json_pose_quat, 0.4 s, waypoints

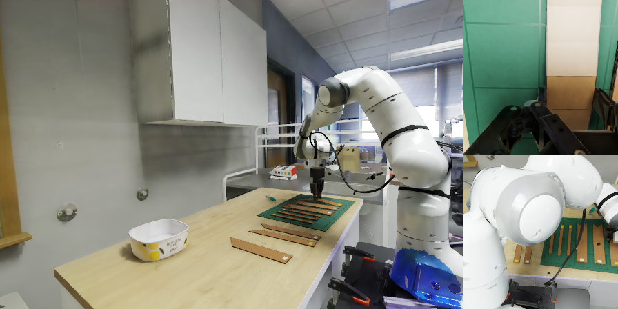R 401 -428 25, -1 2 -100, 6 100 2, 51. Camera 49 797 362, 60 -80 -7, -80 -60 -4
{"arm": {"position": [0.401, -0.428, 0.025], "rotation": [0.007, -0.030, -0.999, -0.009], "gripper": 0.051}}

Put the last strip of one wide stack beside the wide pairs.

{"arm": {"position": [0.401, -0.433, 0.018], "rotation": [0.000, -0.029, -1.000, -0.001], "gripper": 0.011}}
